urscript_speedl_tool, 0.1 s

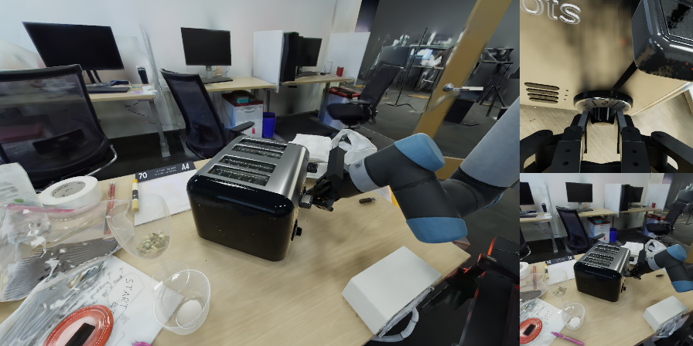R 158 376 435, -52 75 41, 31 -28 91, 21. Camera 424, 1 56 83, 100 -2 0

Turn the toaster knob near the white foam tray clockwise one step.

speedl(in_tool([0.000, 0.001, 0.000, 0.38, 0.01, 0.30]), a=5)
rq_move(254)
